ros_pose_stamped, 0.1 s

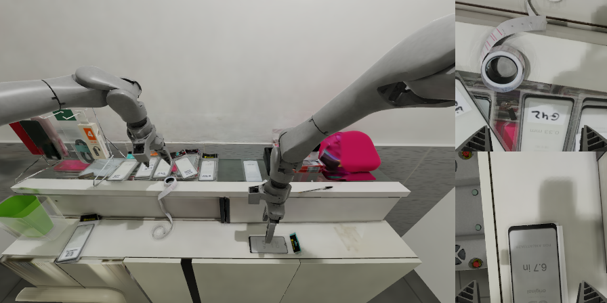R 447 -135 -87, -7 5 -100, 99 -8 -7, 89. L 625 320 105, 34 6 -94, -17 99 0, 79. Base. Camera 59 21 541, 83 0 -55, 1 -100 1
right_pose: {position: {x: 0.4466, y: -0.1353, z: -0.0866}, orientation: {x: -0.735, y: -0.676, z: 0.010, w: 0.041}}
right_gripper: {position: 0.0886}
left_pose: {position: {x: 0.6246, y: 0.3198, z: 0.1053}, orientation: {x: -0.085, y: 0.981, z: 0.015, w: 0.174}}
left_gripper: {position: 0.0794}
base: {forward: 0.0000, left: 0.0000, turn_left: 0.000}

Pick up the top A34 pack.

right_pose: {position: {x: 0.4521, y: -0.1044, z: -0.0128}, orientation: {x: -0.733, y: -0.673, z: -0.040, w: 0.092}}
right_gripper: {position: 0.0893}
left_pose: {position: {x: 0.6246, y: 0.3198, z: 0.1052}, orientation: {x: -0.085, y: 0.981, z: 0.015, w: 0.174}}
left_gripper: {position: 0.0806}
base: {forward: -0.0002, left: -0.0003, turn_left: 0.000}
